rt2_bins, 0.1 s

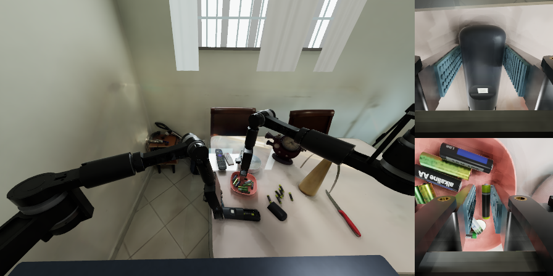R 592 -205 24, -1 0 -100, 95 -32 -1, 17. L 408 -72 18, -3 -26 -96, 100 -8 -1, 46. Base. Camera 101 0 623, 83 -2 -56, -2 -100 1

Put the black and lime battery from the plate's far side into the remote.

0 127 129 128 128 128 128 198 128 128 128 128 128 128 165 128 128 128
